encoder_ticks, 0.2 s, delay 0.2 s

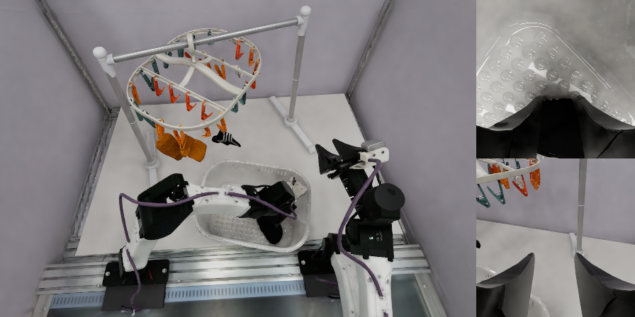R joints -9 12 30 -2 -24 6, 219 -269 341, 93 27 24, 28 -96 0, 41. L joints -72 121 80 -14 -8 -11, 169 -158 22, 31 -50 -81, -85 -53 0, 39. Camera -174 -26 881, 56 -1 -83, -5 -100 -3
1947,2183,2388,2028,1776,2111,41,1233,3420,2958,1891,1958,1921,39

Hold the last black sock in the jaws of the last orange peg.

1947,2183,2388,2028,1776,2111,42,1237,3294,2896,1844,1947,1927,0
